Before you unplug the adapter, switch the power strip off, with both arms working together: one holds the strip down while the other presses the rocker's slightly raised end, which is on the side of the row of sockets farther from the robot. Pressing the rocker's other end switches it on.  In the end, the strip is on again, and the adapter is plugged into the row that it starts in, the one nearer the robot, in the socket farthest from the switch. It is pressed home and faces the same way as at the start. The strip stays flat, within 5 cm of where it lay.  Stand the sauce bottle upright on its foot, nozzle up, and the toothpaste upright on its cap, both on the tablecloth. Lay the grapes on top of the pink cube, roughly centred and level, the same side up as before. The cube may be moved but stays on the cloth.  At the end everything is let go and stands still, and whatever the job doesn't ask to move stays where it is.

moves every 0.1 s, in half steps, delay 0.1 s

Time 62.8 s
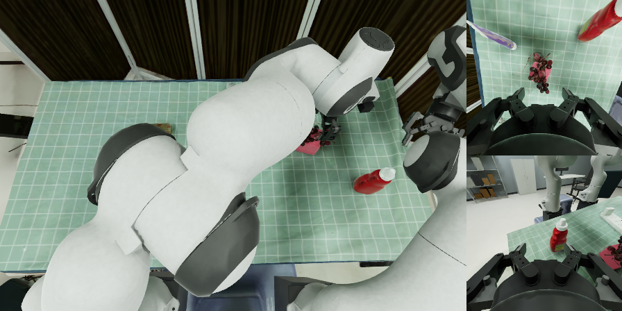C567 R647669330463554424410501544085e613601289 L574669351500600500513501401085e491573270

hold
hold
hold
hold
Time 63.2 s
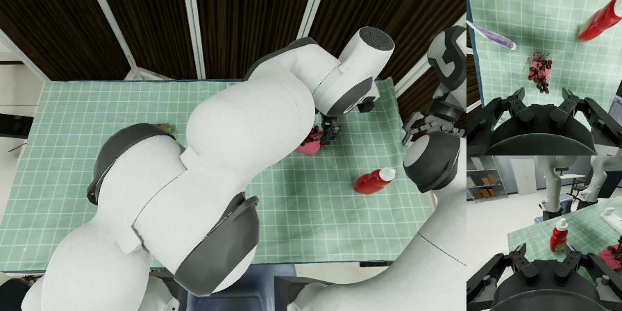C567 R647669330463554424410501544085e613601289 L574669351500600500513500401085e491573270

hold
hold
hold
hold
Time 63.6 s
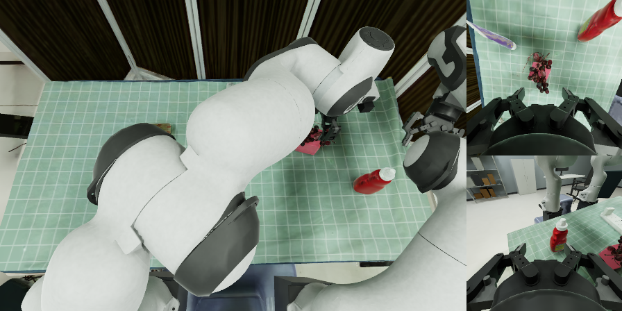C567 R647669330463554424410501544085e613601289 L574669351500600500513500401085e491573270

hold
hold
hold
hold
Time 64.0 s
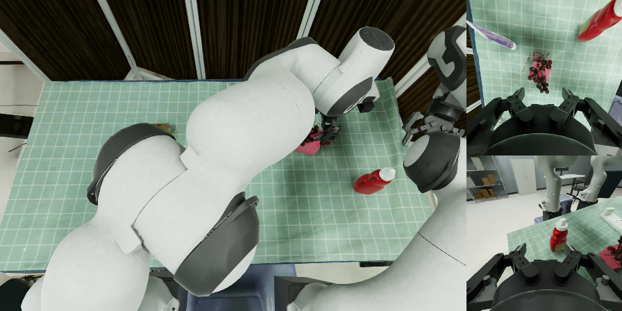C567 R647669330463554424410501544085e613601289 L574669351500600500513500401085e491573270

done
